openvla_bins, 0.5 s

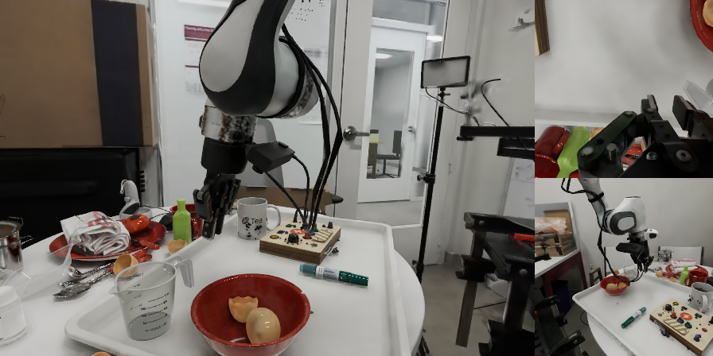R -99 93 532, -19 95 24, -33 17 -93, 23. Camera 306, 2 -98 -18

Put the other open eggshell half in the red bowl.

104 120 169 128 139 137 71
